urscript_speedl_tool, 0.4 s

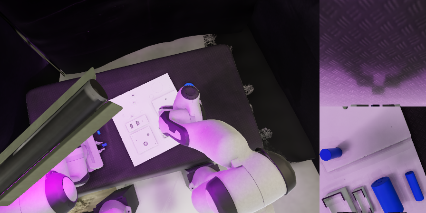R 93 1135 193, -9 98 -16, 99 9 5, 25. L -299 1224 51, 65 71 27, -40 2 91, 11. Camera 1257, 0 98 21, 100 0 0

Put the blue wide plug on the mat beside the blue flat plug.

speedl(in_tool([-0.030, 0.071, 0.054, -0.12, 0.11, -0.41]), a=5) # right
rq_move(173) # right
speedl(in_tool([0.008, 0.000, 0.005, 0.00, 0.00, 0.00]), a=5) # left
rq_move(255) # left
